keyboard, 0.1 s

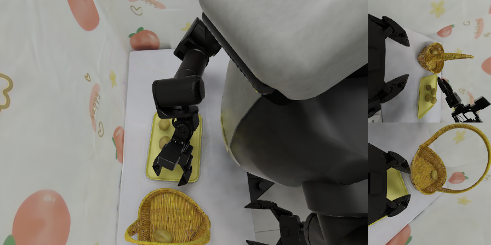R -55 701 25, -27 75 -60, -91 1 42, 73. L 193 692 -111, -81 58 4, 4 -1 100, 92. Camera 808, 0 95 32, 100 0 0

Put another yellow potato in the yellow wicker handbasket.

R> d7 f3 w24 i1 e3 l2
